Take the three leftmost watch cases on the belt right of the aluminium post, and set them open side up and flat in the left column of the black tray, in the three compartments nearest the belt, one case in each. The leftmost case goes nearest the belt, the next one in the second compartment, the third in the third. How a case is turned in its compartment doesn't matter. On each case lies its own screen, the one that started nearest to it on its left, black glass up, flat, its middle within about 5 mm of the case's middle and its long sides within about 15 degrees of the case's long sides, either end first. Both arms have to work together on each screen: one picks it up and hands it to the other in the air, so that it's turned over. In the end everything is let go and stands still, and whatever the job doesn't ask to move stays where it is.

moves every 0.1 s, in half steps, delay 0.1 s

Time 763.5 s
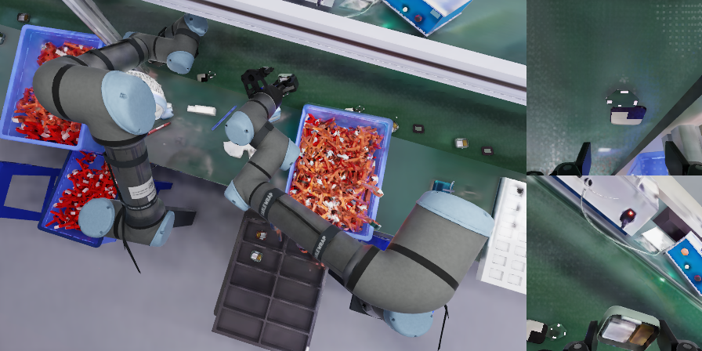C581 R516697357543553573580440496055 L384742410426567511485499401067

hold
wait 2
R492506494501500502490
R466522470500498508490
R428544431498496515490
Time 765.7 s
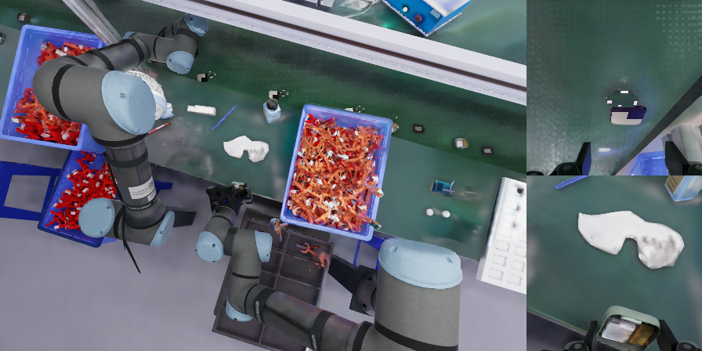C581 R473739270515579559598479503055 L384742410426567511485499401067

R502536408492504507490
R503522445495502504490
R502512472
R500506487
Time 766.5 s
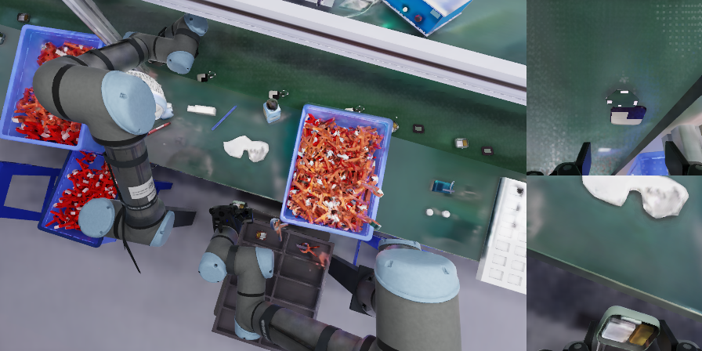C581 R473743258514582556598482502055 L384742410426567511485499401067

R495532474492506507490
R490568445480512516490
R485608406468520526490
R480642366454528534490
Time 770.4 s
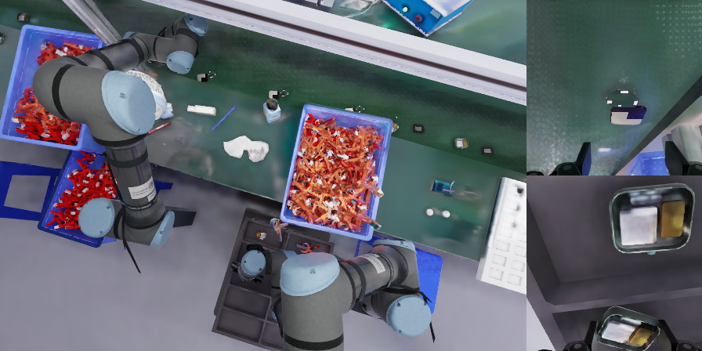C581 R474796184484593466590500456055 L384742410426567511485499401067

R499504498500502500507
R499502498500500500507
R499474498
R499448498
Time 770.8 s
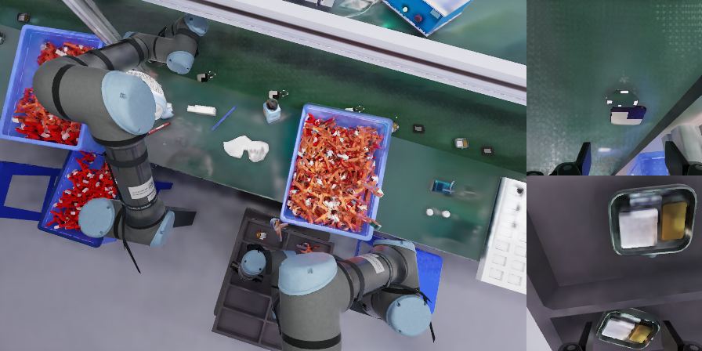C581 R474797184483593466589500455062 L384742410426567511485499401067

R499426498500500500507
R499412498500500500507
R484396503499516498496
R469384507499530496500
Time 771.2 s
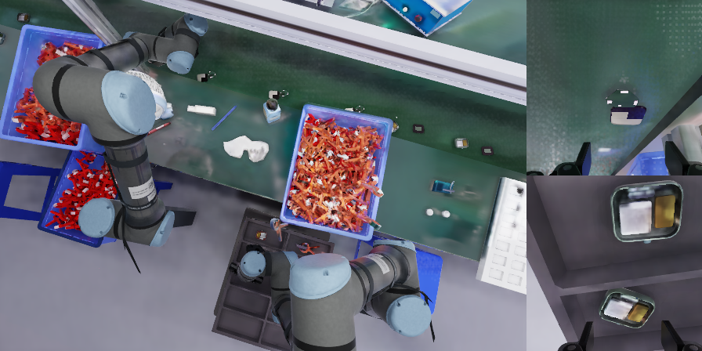C581 R474788184483593466589500455068 L384742410426567511485499401067

R455372511496546495492
R448362515496554493492
R446354516494560493500
R446350516494562493500
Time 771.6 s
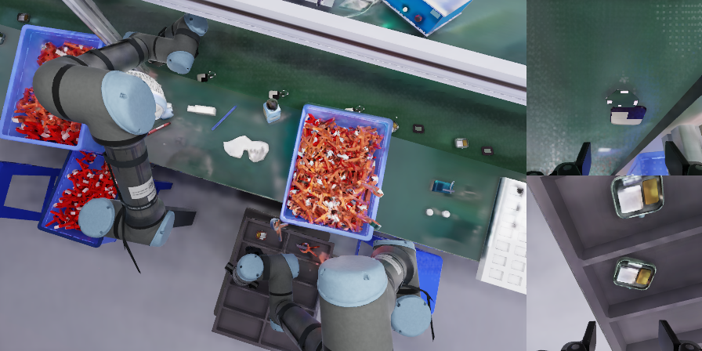C581 R469773186480593469579497439060 L384742410426567511485499401067

R450346515494564493500
R454342513493564496500
R462340511493564496500
R466336512491564496500
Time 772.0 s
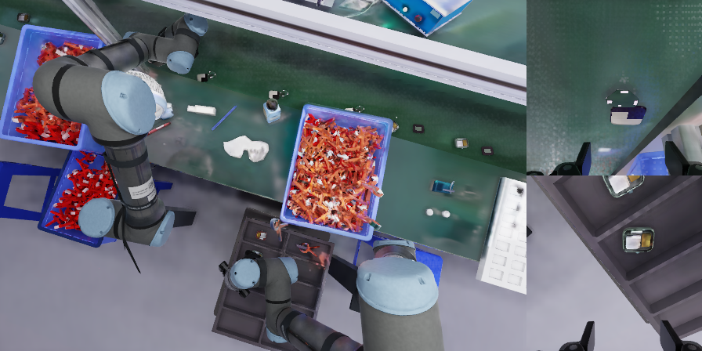C581 R463755187474593473560493420060 L384742410426567511485499401067

R474336512489564497500
R479334512489564499500
R486372508491548498500
R493412504494532500500
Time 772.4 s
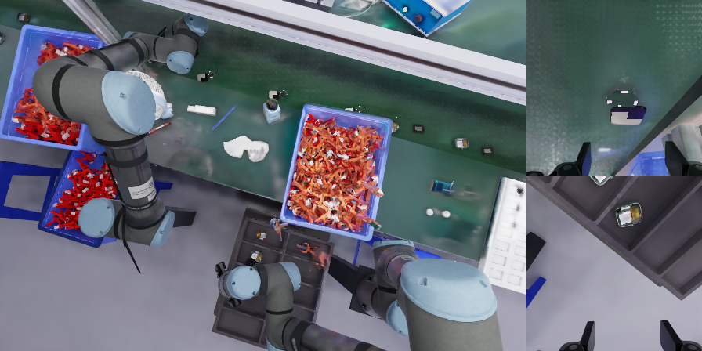C581 R459736189469592476537489408060 L384742410426567511485499401067

R496448501496518501500
R498472501498508501500
R500486500
R500492500
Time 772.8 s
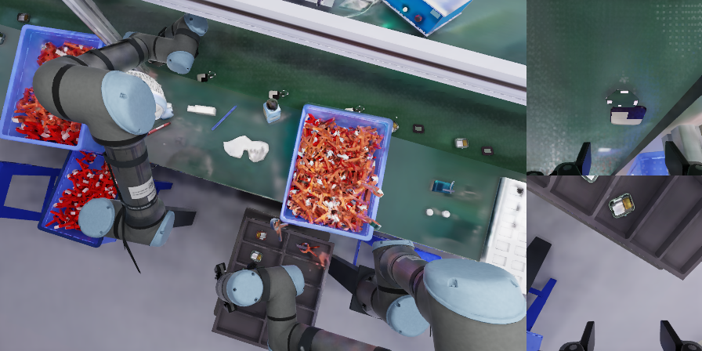C581 R459730189467592477530488405060 L384742410426567511485499401067

R500494500
hold
hold
hold
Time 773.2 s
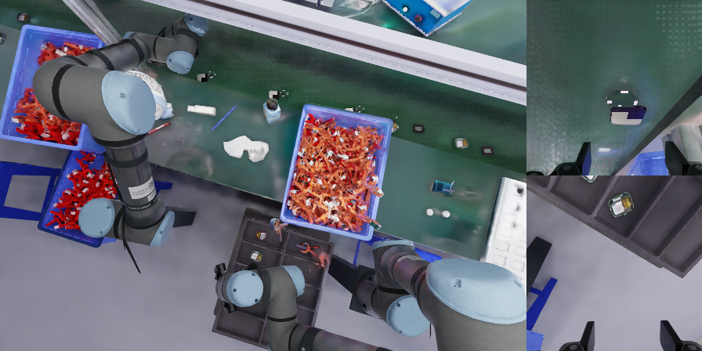C581 R459729189467592477530487405060 L384742410426567511485499401067

R499504504502504499500
R498510523506512498500
R498516551512526497500
R497522584519542494500
R501526618526560495500
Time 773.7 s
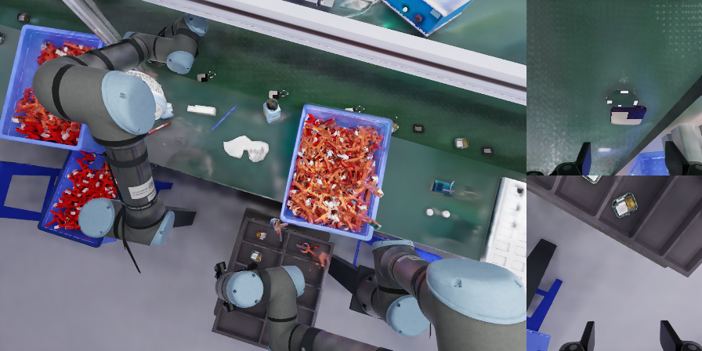C581 R458730193466592482524490403060 L384742410426567511485499401067

R505526653534578494500
R509520681539592499500
R517508701545602504500
R525494716549608511500
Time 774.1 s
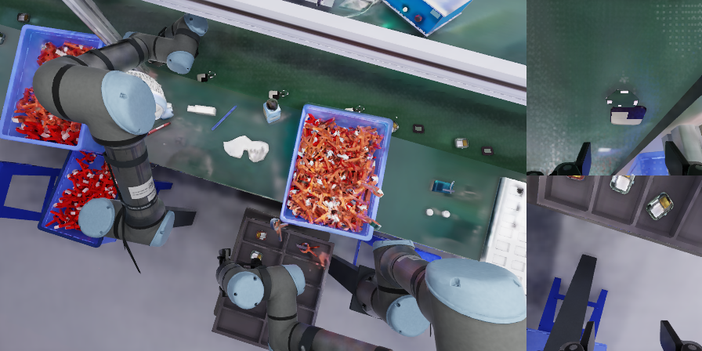C581 R458732211466594507491504401060 L384742410426567511485499401067

R533476722551612518500
R542460721553612526500
R548442713556608534500
R551430698555602538500
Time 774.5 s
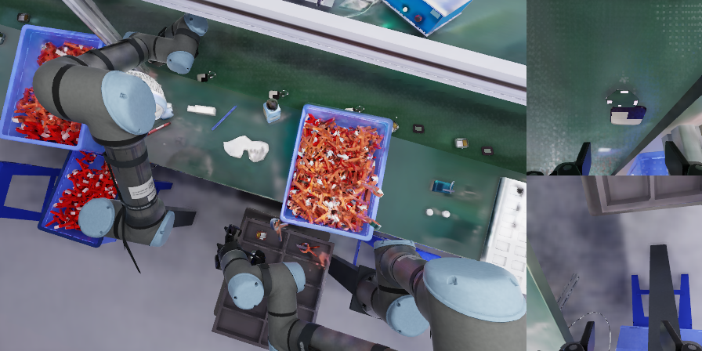C581 R462729238470586542446522419060 L384742410426567511485499401067

R554420678554592543500
R551418654552580541500
R548420628547566538500
R542432600539552534500
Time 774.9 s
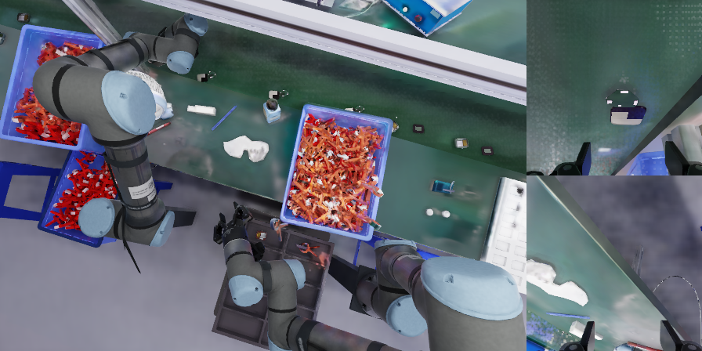C581 R468719259478568570417524450060 L384742410426567511485499401067

R533448570528538525500
R524468545520524517500
R514484525511514509500
R508494514506508505500
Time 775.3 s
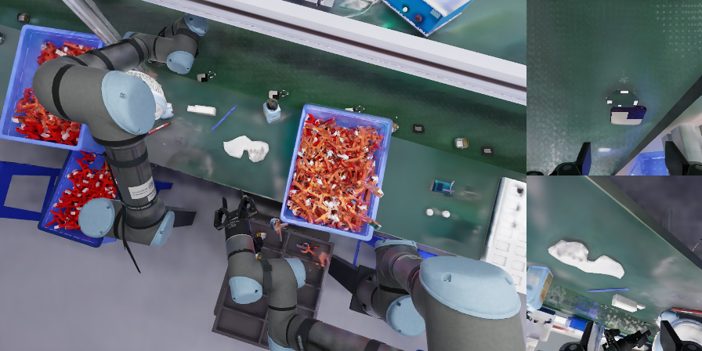C581 R471712267483558580408520466060 L384742410426567511485499401067

R507500508
R504504505
R503504503
R502504501
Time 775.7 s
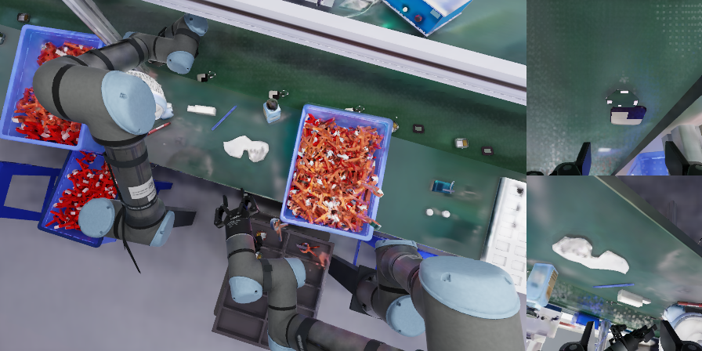C581 R471712267483557581407519467060 L384742410426567511485499401067

R502504501
hold
hold
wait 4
L498504501501502496481
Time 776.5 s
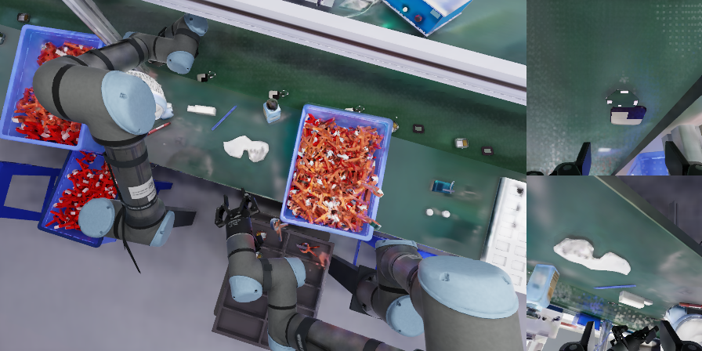C581 R472712268484557581407520468060 L384742410426567511485499401067

L496508501500506492481
L496514501499510488481
L494514502498512486490
L495516506499510488491
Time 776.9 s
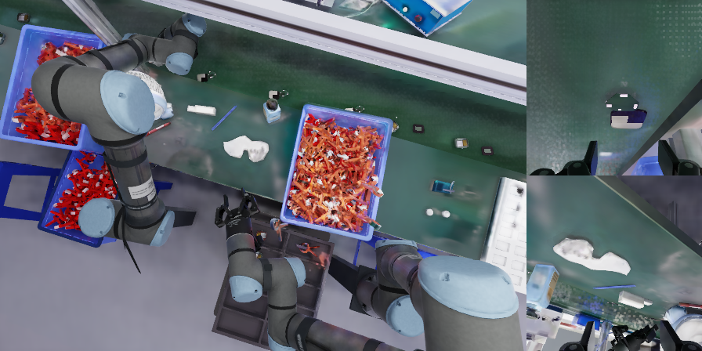C581 R472712268484557581407520468060 L384743410429569512483500402048

L495518506500506492500
L496518507
L498518507
L497520503
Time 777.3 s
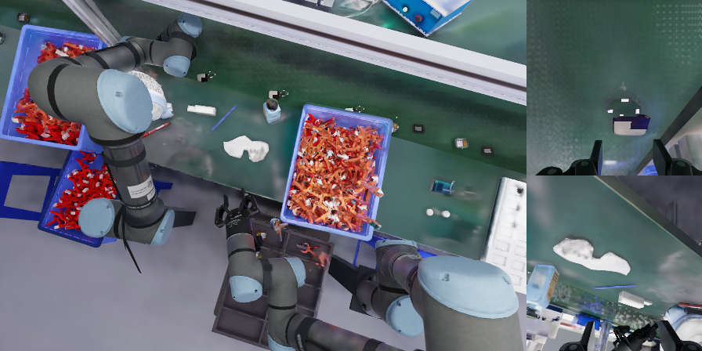C581 R472712268484557581407520468060 L383745411432572514480500402047

L498520501
L498518499
L499516496
L499516496
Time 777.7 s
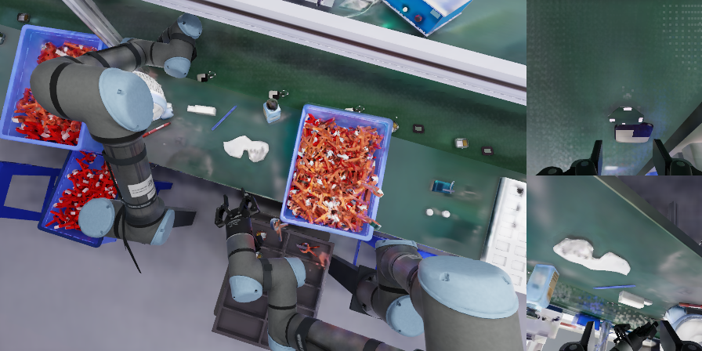C581 R472712268484557581407520468060 L383747411432572514480500402047

L499514496
L499512496
L499510496
L497508497
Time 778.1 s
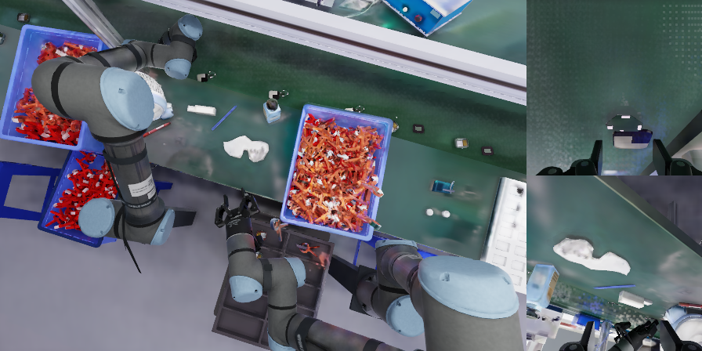C581 R472712268484557581407520468060 L383748411432572514480500402047

L498508499
L498508499
L498508499
L499508498
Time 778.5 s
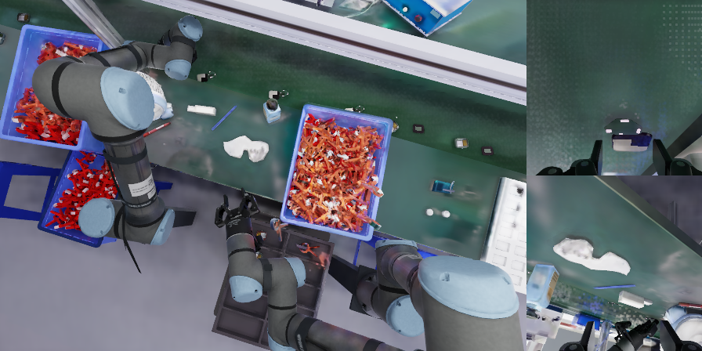C581 R472712268484557581407520468060 L383749411432572514480500402047

L499508498
L500508500
L500508500
L500510500
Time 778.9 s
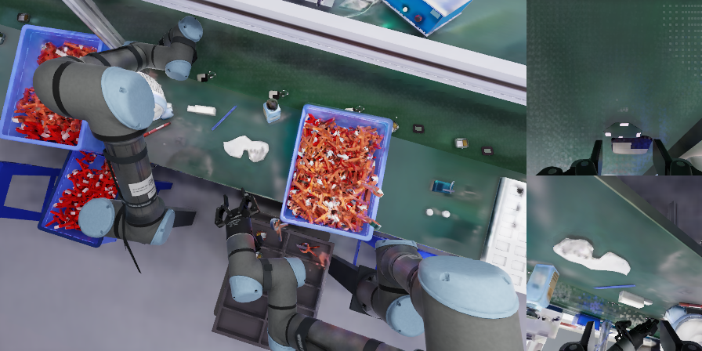C581 R472712268484557581407520468060 L383750411432572514480500402047

L500508500
L500510500
L500500500
hold
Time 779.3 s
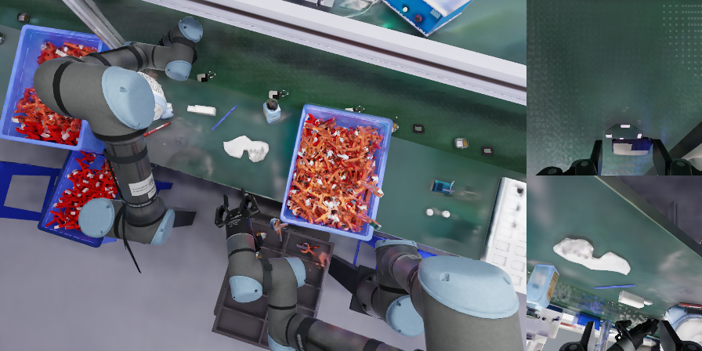C581 R472712268484557581407520468060 L383750411432572514480500402047

L500498500
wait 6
L501498498
L503496497
L503496497
L503496497
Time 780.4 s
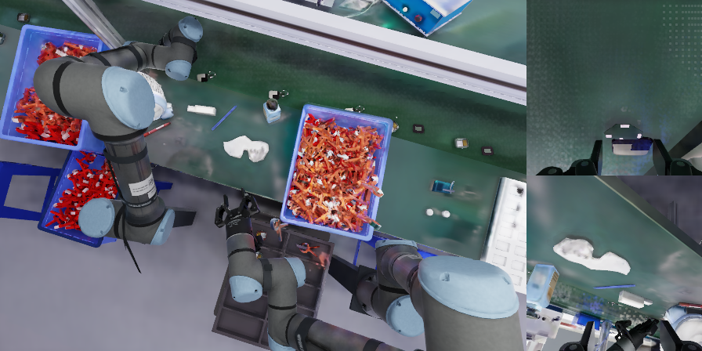C581 R472712268484557581407520468060 L383750411432572514480500402047

L501496498502500499460
L502496499502500499460
L502498499502500499460
hold
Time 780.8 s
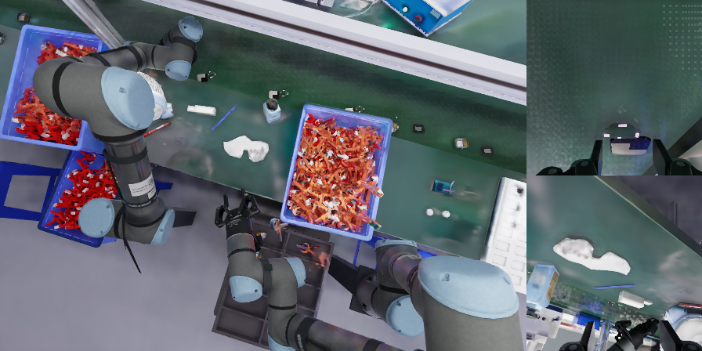C581 R472712268484557581407520468060 L383750410432572514480500402036

L501498502500500500463
L500500500500500500465
L500476500500500500465
L500454500500500500465
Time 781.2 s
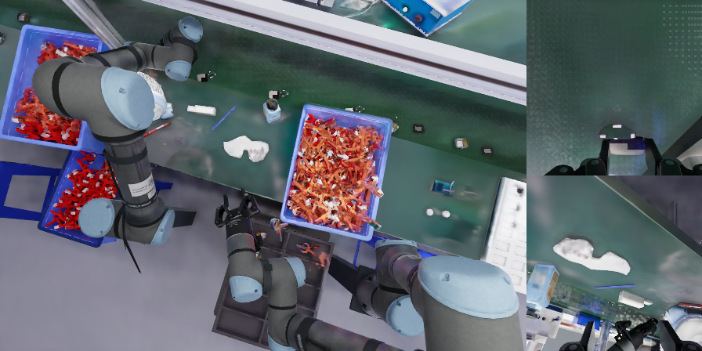C581 R472712268484557581407520468060 L383749410432572514480501402035

L519434474495506506490
L539418449492514509490
L555410426488520510490
L567408408486526510490
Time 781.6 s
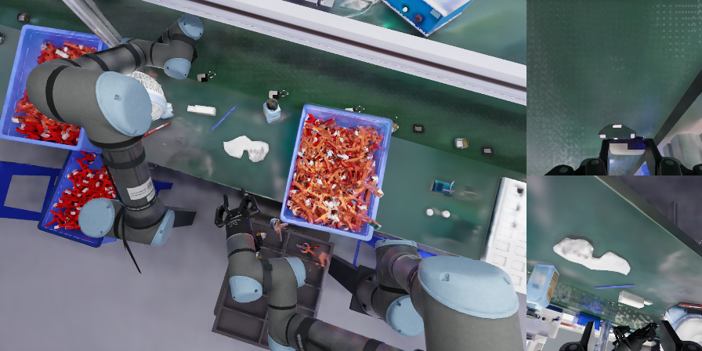C581 R472712268484557581407520468060 L386741407431571515477499403035

L570406398484528509490
L573404393483530507490
L572404391480532504490
L572404391480532502490
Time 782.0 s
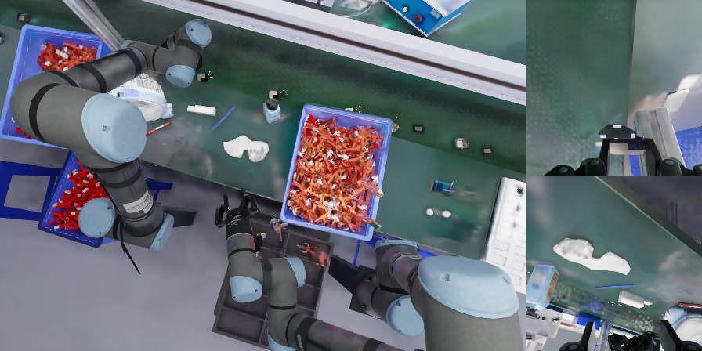C581 R472712268484557581407520468060 L394731396431570519467493406035

L574406391478532496490
L574406391477534492490
L576408390475534486490
L576406388474534483490
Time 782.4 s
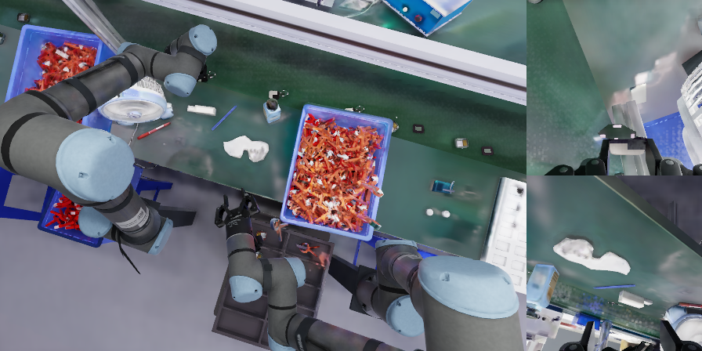C581 R472712268484557581407520468060 L404718382435573522453485413035

L576406388473536479490
L578406390472536475490
L578406390473536472490
L579406392472536469490
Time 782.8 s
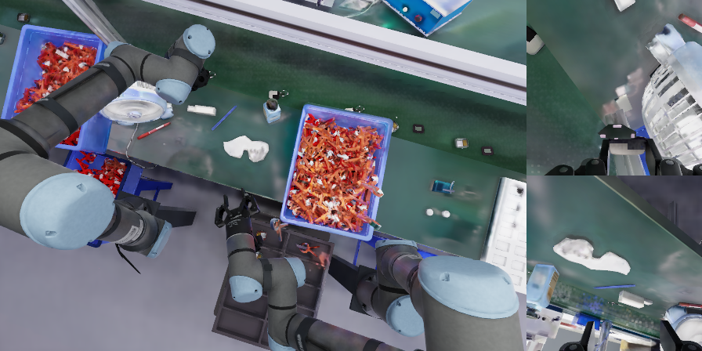C581 R472712268484557581407520468060 L414706369446581522439481423035

L559428418478528475490
L540450445487520483490
L522470469493512490490
L510486485496506495490
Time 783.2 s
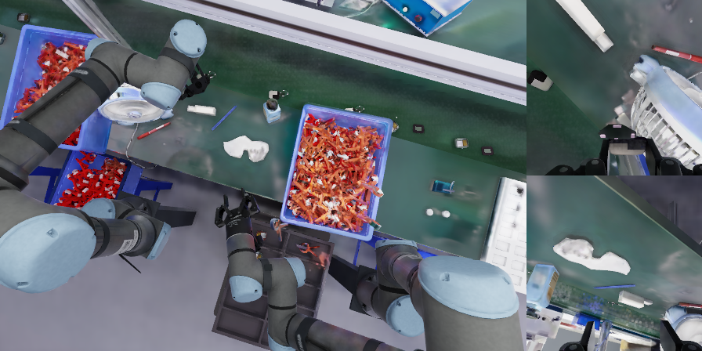C581 R472712268484557581407520468060 L420698359456588521430481432035

L505494494
L503498497
hold
hold
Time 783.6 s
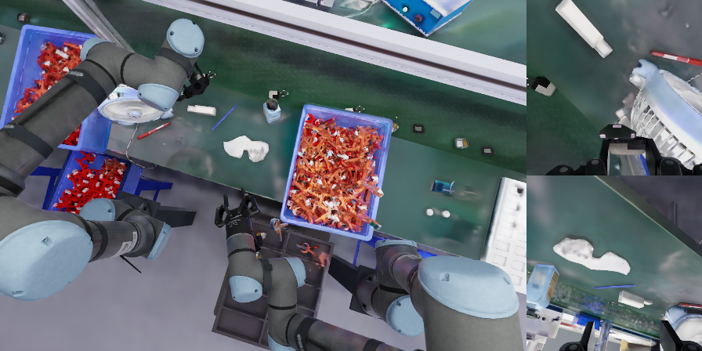C581 R472712268484557581407520468060 L421697358458588521428481433035

hold
L503504497498500499490
L513518480491504496490
L528538454480508489490
L545558420469514480490
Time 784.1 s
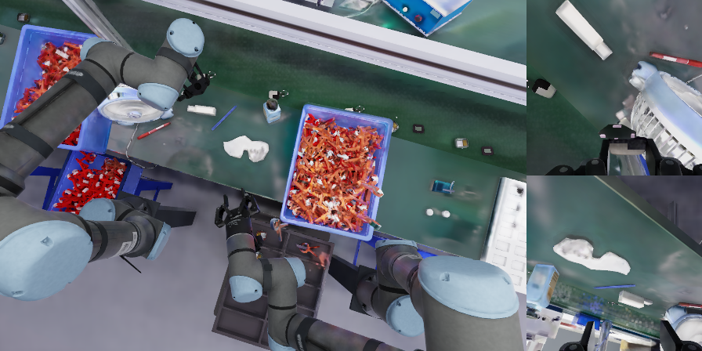C581 R472712268484557581407520468060 L422698357459589519428481434035

L564578383456520471490
L583588349447526461490
L599592319438530453490
L612588292432530445490
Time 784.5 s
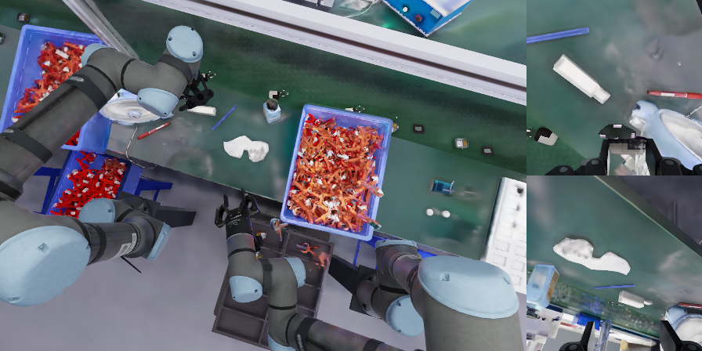C581 R472712268484557581407520468060 L429706346470595507421479443035

L623576272428530440490
L596554322444522452490
L600540315446520449490
L601524312444518445490
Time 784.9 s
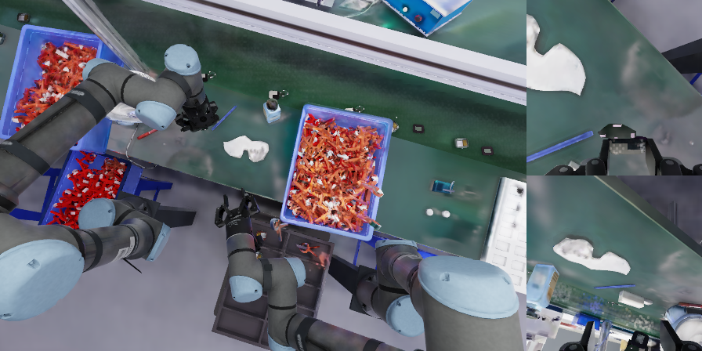C581 R472712268484557581407520468060 L444716319493598480410486459035

L608512300443518440490
L611498297442516436490
L608484308445512435490
L600474327450508437490
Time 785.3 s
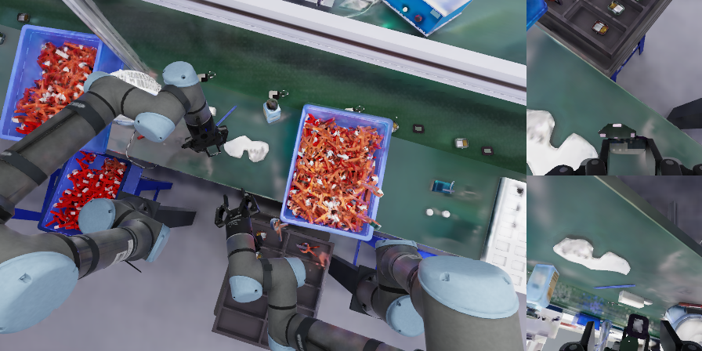C581 R472712268484557581407520468060 L457717295515589457405501468035

L585470354457504446490
L569470386466502456490
L549476419476500467490
L531484449486500479490
